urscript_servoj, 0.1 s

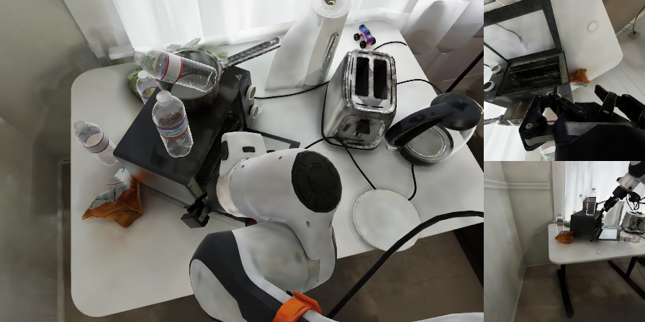R joints 20 -2 9 -135 32 162 -38, 536 297 253, 36 40 -84, -65 76 9, 88. Camera 322 268 856, 40 -10 -91, -26 -97 0
servoj([0.3458, -0.0406, 0.1548, -2.3641, 0.5504, 2.8193, -0.6598])
rq_move(0)

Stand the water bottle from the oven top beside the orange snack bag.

servoj([0.3733, -0.0820, 0.0697, -2.3196, 1.0243, 2.8412, -1.2349])
rq_move(1)
